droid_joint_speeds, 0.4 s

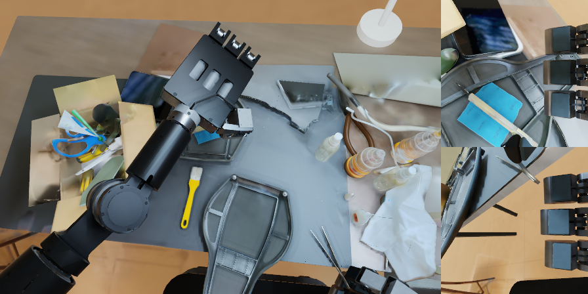R joints 93 -96 -105 -73 148 -80 -28, 335 -164 -8, 51 85 -12, 33 -6 94, 31, tips -109 -67 130, -102 -103 129, -77 -120 129, -55 -140 122. L joints -118 -75 -60 49 -73 12 -104, 646 101 102, 4 33 -94, 97 20 11, 37, tips -113 67 130, -106 109 132, -82 128 130, -58 146 122. Camera 387 39 613, 31 10 -95, 8 -99 -8

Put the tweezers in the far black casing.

[0.04, 0.00, 0.01, 0.03, 0.01, 0.00, -0.01, 0.74, 0.000, 0.000, 0.000, 0.000, 0.000, 0.000, 0.000, 0.000, 0.000, 0.000, 0.000, 0.000, 0.00, 0.00, 0.00, 0.00, 0.00, 0.00, 0.00, 0.68, 0.000, 0.000, 0.000, 0.000, 0.000, 0.000, 0.000, 0.000, 0.000, 0.000, 0.000, 0.000]
